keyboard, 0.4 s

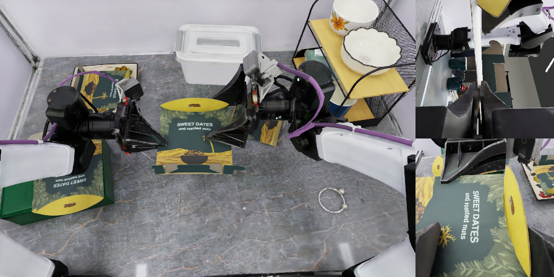R 6 480 318, -100 -1 -1, -1 7 100, 84. L -97 498 274, 100 0 0, 0 -100 2, 2. Camera 707, 0 87 49, 100 1 0

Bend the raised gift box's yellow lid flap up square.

L> x2
